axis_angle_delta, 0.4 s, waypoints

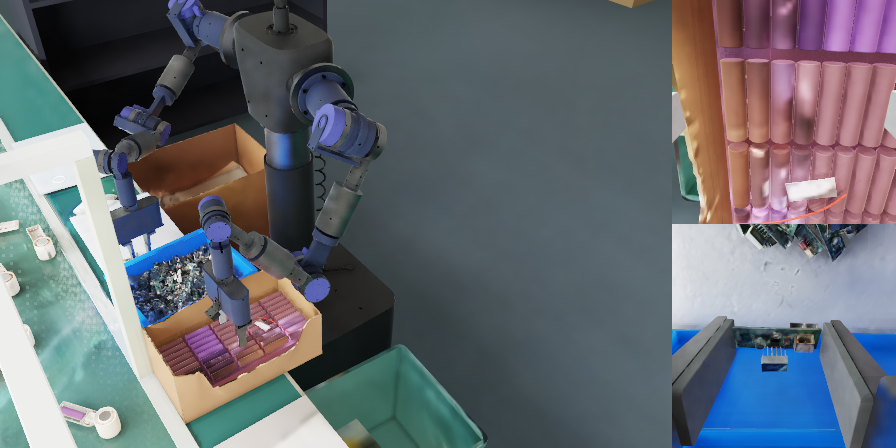R 481 54 92, 3 6 -100, -99 -11 -3, 39. L 416 489 136, 2 3 -100, 4 -100 -3, 90. Camera 822 1504 1324, -45 -64 -63, -82 58 0

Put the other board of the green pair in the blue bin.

right position: 0.1 2.1 8.7; rotation: 1.00 0.07 -0.01 8.5; gripper: 3.4
left position: 0.1 -0.2 0.0
